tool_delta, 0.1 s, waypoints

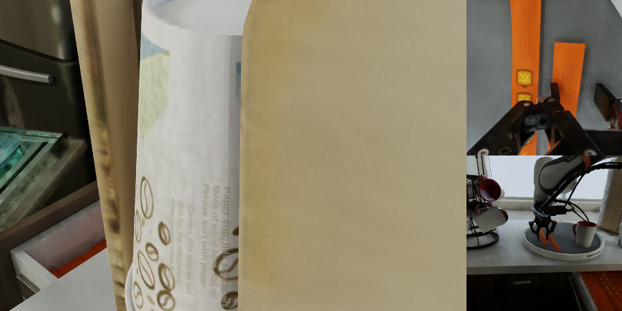R 247 445 772, -1 100 -1, 52 1 85, 39. Camera 483, 0 53 85, 100 0 0

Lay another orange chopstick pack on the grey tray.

R498503500498499501499
